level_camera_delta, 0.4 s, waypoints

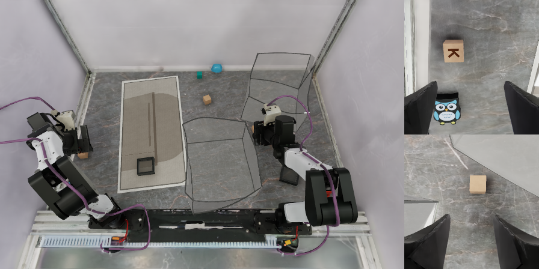R 232 900 509, -24 58 78, 96 4 26, 54. L -484 873 422, -2 89 46, 99 -6 15, 82. Camera 966, -1 87 49, 100 1 0

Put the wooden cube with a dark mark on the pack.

R504486516511502498501 L484494508502494506501
